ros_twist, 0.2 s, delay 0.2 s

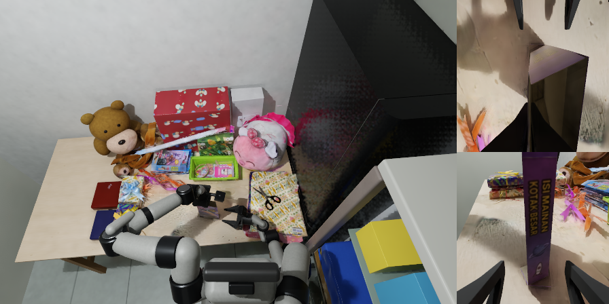R 340 59 66, 17 98 -6, 98 -17 0, 54. L 372 141 145, -3 -21 -98, -98 19 -1, 2. Camera -100 12 1296, 55 2 -83, 0 -100 -3

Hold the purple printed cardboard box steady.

right_twist: {linear: {x: 0.011, y: 0.051, z: -0.003}, angular: {x: 0.00, y: 0.00, z: 0.00}}
right_gripper: {position: 0.055}
left_twist: {linear: {x: 0.001, y: 0.000, z: 0.002}, angular: {x: 0.00, y: 0.00, z: 0.00}}
left_gripper: {position: 0.000}
